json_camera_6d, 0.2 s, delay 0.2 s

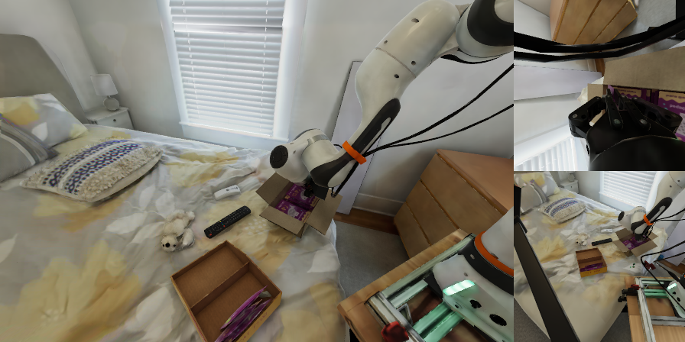R 266 65 791, 60 31 74, -40 92 -6, 14. Camera 624, 4 -83 -56
{"arm": {"position": [0.266, 0.065, 0.791], "rotation": [0.698, 0.259, -0.668, -0.398, 0.915, -0.060], "gripper": 0.014}}

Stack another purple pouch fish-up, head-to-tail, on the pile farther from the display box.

{"arm": {"position": [0.257, 0.078, 0.805], "rotation": [0.693, 0.267, -0.669, -0.408, 0.911, -0.059], "gripper": 0.000}}
